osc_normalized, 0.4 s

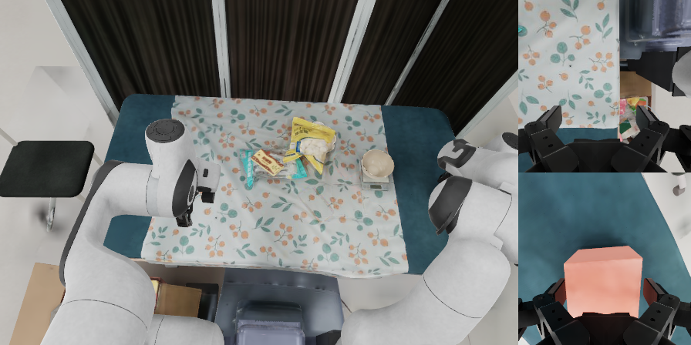R 525 -626 51, -1 0 -100, -51 -86 1, 85. L 325 241 295, -4 1 -100, -100 4 4, 85. Camera -20 57 1113, 49 1 -87, 4 -100 1

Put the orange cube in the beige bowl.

[-0.005, 0.004, 0.006, -0.001, 0.000, -0.010, -0.06, 0.000, 0.000, 0.000, 0.000, 0.000, 0.000, -1.00]
